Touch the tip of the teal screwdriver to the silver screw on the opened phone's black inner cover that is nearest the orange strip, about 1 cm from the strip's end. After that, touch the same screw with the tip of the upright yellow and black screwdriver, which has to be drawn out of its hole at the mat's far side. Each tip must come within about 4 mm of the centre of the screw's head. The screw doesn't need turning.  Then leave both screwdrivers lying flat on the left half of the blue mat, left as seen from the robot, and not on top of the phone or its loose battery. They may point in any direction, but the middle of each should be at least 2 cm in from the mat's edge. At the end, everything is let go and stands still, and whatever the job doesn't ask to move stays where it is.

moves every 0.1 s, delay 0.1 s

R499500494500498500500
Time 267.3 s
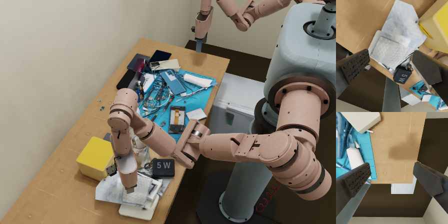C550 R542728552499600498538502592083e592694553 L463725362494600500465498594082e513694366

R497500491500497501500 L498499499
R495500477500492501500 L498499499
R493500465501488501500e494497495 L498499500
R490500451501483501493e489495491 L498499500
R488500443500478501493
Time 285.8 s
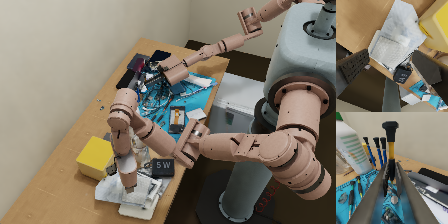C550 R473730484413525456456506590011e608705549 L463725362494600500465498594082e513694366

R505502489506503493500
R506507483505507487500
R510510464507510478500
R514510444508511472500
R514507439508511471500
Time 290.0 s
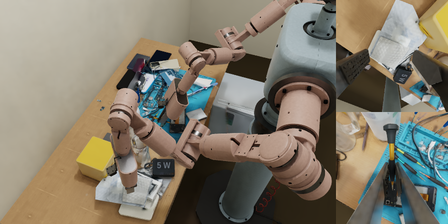C550 R491742442459591493491503599011e572689493 L463725362494600500465498594082e513694366

R519502488495504486500
R529508481492505481500
R535511477489506477500e489481491
R533513479490505478500e486477501
R527513484492504481500
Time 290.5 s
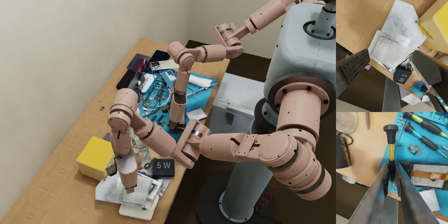C550 R506747433491598482503519598011e567682490 L463725362494600500465498594082e513694366

R517518490495503488500
R508522495498502494500
R503518498e496492504
R500511501
R500505500
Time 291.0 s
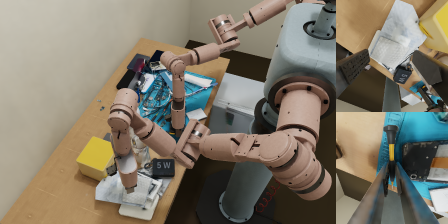C550 R511755430502597477509523597011e563676491 L463725362494600500465498594082e513694366

hold
hold
hold
hold
hold
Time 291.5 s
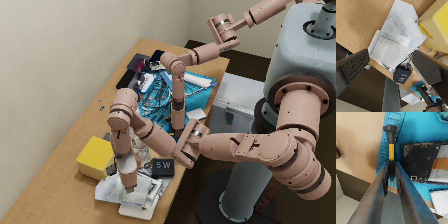C550 R511756430502597477509523597011e563676492 L463725362494600500465498594082e513694366

hold
R500500500500500500514
R500500500500500500508
hold
hold
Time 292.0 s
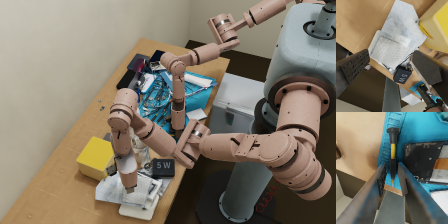C550 R511756430502597477509523597021e563676492 L463725362494600500465498594082e513694366

hold
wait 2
R500495500
R500489501
R500476503
R499466505
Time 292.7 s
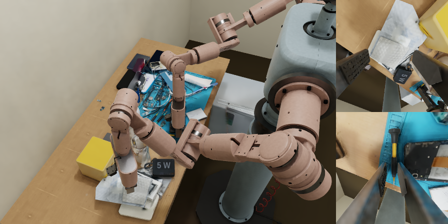C550 R511751430503597477509522597020e562674492 L463725362494600500465498594082e513694366

R499459503500499500516
R499456500500500500516
R499461499500500501525
R498468501500500501519
R499479501500500500513
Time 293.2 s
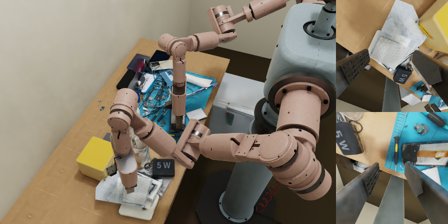C550 R511732431503597478509522597054e559668494 L463725362494600500465498594082e513694366

R499487501500500500507
R500494500e497493504
R500498500e498495504
hold
hold
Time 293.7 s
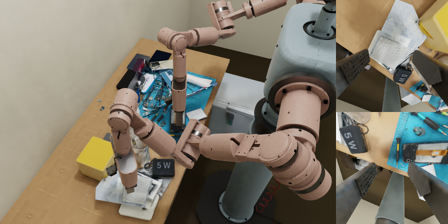C550 R511728431503597477509523597061e558665495 L463725362494600500465498594082e513694366

hold
hold
hold
hold
hold
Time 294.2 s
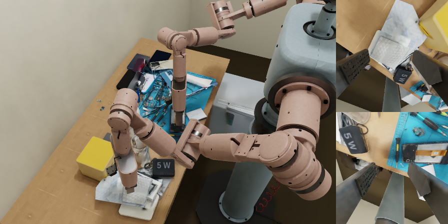C550 R511729431502597477509522597061e558665495 L463725362494600500465498594082e513694366

hold
hold
hold
hold
hold
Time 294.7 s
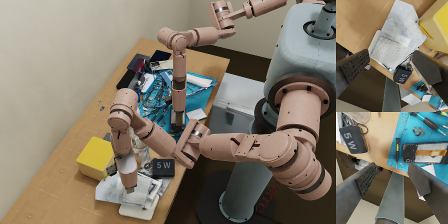C550 R511729431503597477509522597061e558665495 L463725362494600500465498594082e513694366

hold
hold
hold
hold
hold
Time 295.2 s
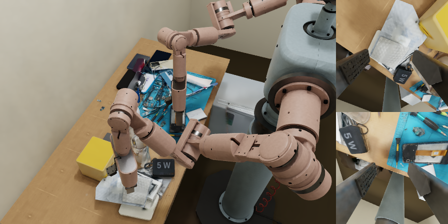C550 R511729431503597477509522597061e558665495 L463725362494600500465498594082e513694366

done
